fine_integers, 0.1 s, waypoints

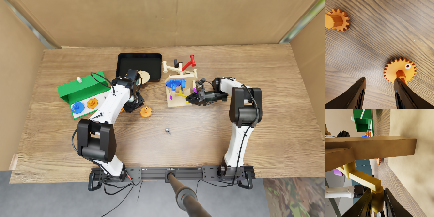R 368 -95 64, -7 97 -23, 1 -23 -97, 15. L 321 181 82, -2 0 -100, 56 -83 -1, 37. Camera 33 34 893, 33 1 -94, -1 -100 -1
36752,-9462,6405,-17986,-611,507,1457,32142,18139,8171,-30013,-9122,227,3678

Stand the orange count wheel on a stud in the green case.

36704,-9440,6386,-18018,-521,483,0,32133,16135,8188,-30049,-9031,-102,3790
